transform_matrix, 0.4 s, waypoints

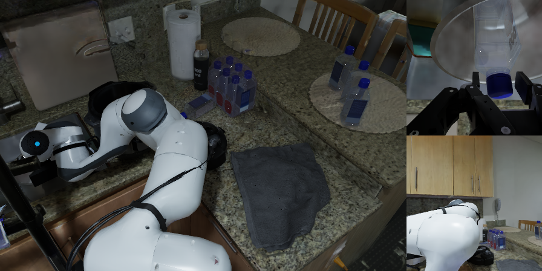R 76 766 172, 14 65 -75, -98 21 1, 46. Camera -139 -229 1093, 53 47 -70, 66 -75 0
matrix: -0.163 -0.977 0.138 0.076 -0.729 0.214 0.650 0.766 -0.665 0.005 -0.747 0.172; gripper: 0.046

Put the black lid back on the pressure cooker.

matrix: -0.162 -0.976 0.146 0.092 -0.731 0.218 0.647 0.758 -0.663 -0.002 -0.749 0.243; gripper: 0.056
